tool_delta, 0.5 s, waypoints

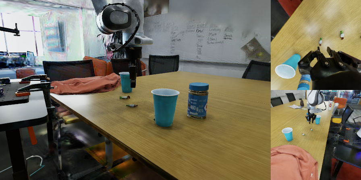R -10 158 780, 0 100 0, 3 0 100, 37. Camera 267, 0 23 97, 100 0 0

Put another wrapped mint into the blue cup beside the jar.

R509498583500499515499
